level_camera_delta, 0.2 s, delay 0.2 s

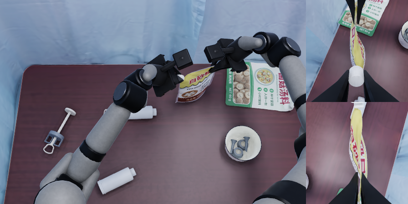R 180 952 507, -56 82 -13, -33 -7 94, 3. L 74 927 467, 64 71 28, 32 8 -94, 19. Camera 1166, 0 92 39, 100 0 0

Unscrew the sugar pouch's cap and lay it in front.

R500499501501500500497 L493491496491489496481
